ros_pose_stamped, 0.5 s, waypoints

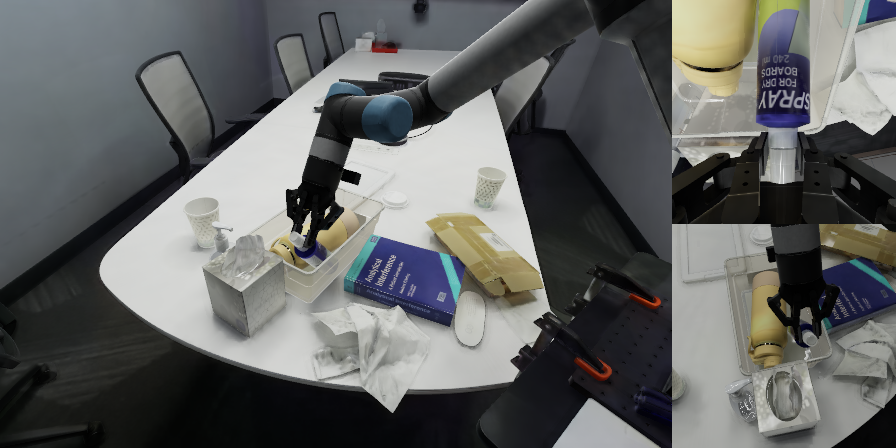R 631 249 163, -19 52 -84, -96 -29 3, 25. Camera 143 571 602, 63 -53 -57, -63 -78 2
pose: {position: {x: 0.6307, y: 0.2487, z: 0.1630}, orientation: {x: -0.767, y: 0.573, z: 0.240, w: 0.158}}
gripper: {position: 0.0251}

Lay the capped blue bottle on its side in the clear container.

pose: {position: {x: 0.6385, y: 0.2304, z: 0.1126}, orientation: {x: -0.807, y: 0.584, z: 0.085, w: -0.012}}
gripper: {position: 0.0003}
